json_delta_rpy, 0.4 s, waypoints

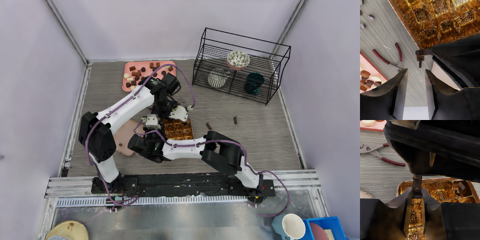R 269 108 111, 98 -8 -19, -5 -98 17, 14. L 299 99 149, 8 -16 -98, -93 33 -13, 27. Camera -133 0 939, 45 2 -89, 2 -100 -1

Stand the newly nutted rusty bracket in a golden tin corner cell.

{"right": {"position": {"x": -3.2, "y": -4.6, "z": 2.5}, "rotation": {"roll": -0.9, "pitch": 3.2, "yaw": 2.2}, "grip": 0.00}, "left": {"position": {"x": 35.5, "y": 33.0, "z": 17.1}, "rotation": {"roll": 0.4, "pitch": 1.2, "yaw": 4.5}, "grip": 0.32}}
